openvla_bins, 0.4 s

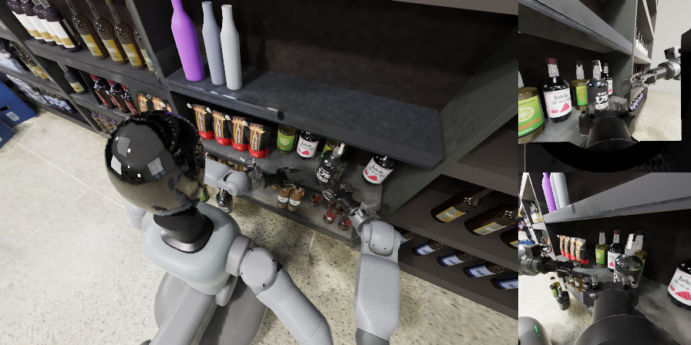R 284 35 831, -28 -55 79, 96 -24 17, 58. L 195 16 890, 96 -10 27, 25 78 -57, 57. Camera 1367, 0 -59 -80

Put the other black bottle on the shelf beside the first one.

58 141 178 129 116 113 152 54 146 174 128 117 112 153
